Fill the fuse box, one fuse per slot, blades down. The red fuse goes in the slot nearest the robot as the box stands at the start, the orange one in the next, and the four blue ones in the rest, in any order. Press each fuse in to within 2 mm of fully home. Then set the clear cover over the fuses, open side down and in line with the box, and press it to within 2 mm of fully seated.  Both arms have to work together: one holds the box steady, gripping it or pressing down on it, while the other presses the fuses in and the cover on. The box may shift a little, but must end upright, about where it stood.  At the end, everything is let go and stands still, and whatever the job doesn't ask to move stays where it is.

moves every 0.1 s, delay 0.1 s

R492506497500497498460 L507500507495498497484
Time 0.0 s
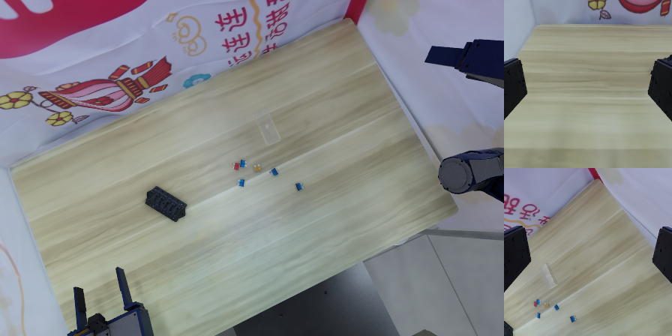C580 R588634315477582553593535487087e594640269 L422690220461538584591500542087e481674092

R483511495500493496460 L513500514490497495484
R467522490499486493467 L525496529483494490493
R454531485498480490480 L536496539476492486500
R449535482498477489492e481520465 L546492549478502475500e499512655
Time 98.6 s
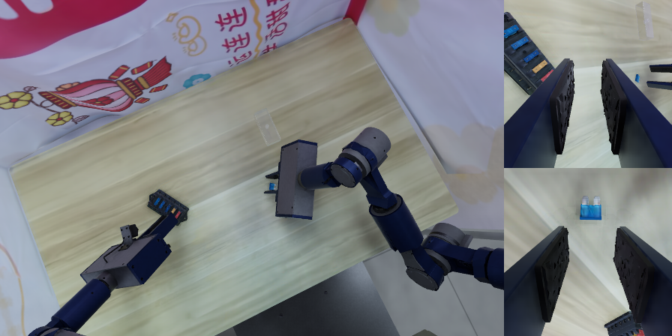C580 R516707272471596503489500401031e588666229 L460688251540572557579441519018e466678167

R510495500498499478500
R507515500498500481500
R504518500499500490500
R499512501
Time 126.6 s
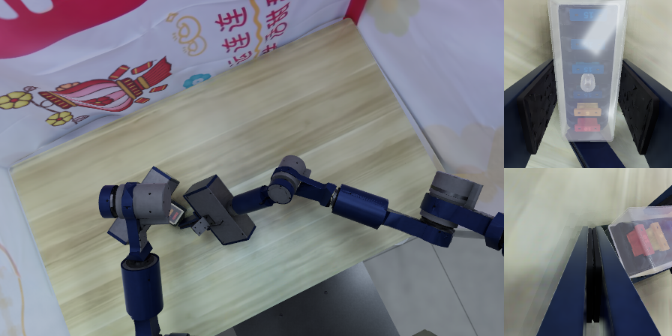C580 R461715248428567481444461573000e586653249 L450711258500600501555499584038e464658193

hold
L500500500
L500499500
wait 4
R501497500
R500493499
R509483506 L500500500500500500519
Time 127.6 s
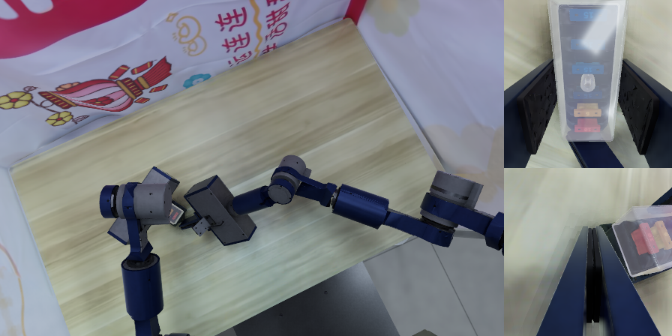C580 R462715248429568480443462573000e588653250 L450711258500600501555499584038e464658193

R519474514 L500500500500500500519
R532471528 L500499500500500500508
R541469537 L500498500
R533477533 L500488500
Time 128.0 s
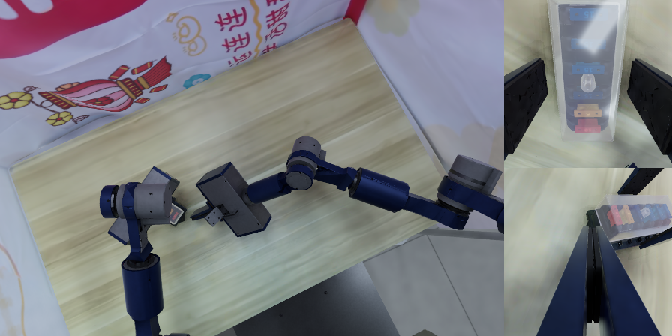C580 R472705255430568480443462573000e596654257 L450711258500600501555499584056e464658193

R521485524 L499478500
R509492511500500500540 L495468499
R502497503500500500540 L493463497
R500499500500500500521 L492468498
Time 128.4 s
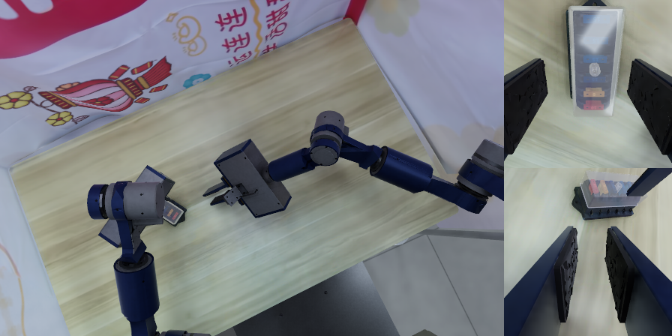C580 R480699264430568481443462573029e604653264 L449702257500600500555500584056e464656195

L493475498
L496486499
L499496500
hold
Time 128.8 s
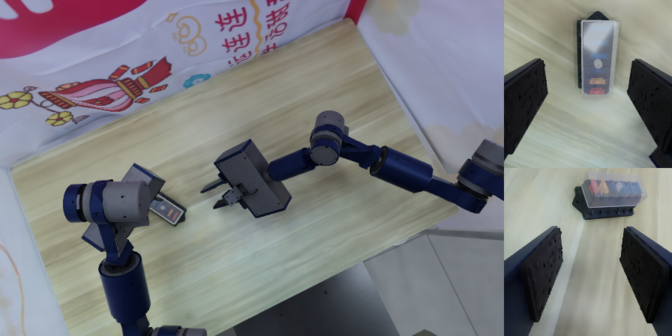C580 R480699264430568480443462573040e604653264 L447693257500600501555499584056e462652198

hold
hold
hold
hold
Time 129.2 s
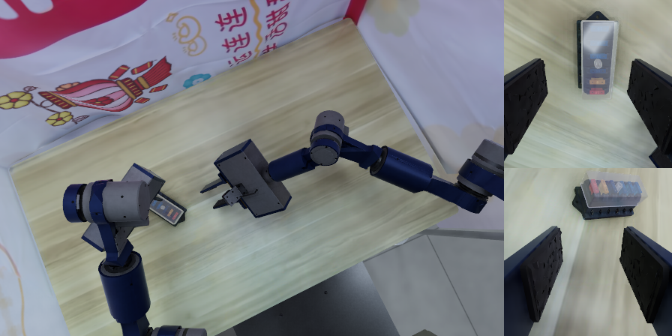C580 R480699264430568480443462573040e604653264 L447693257500600501555499584056e462652198

hold
hold
hold
hold
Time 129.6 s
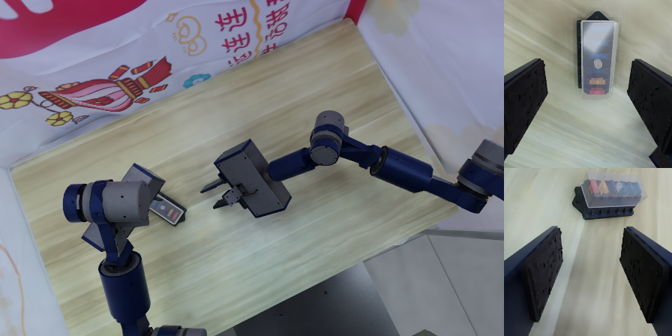C580 R480699264430568480443462573040e604653264 L447693257500600501555499584056e462652198

hold
hold
hold
hold
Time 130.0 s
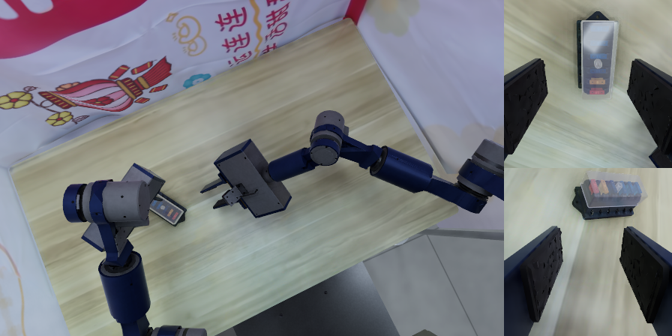C580 R480699264430568480443462573040e604653264 L447693257500600501555499584056e462652198

done
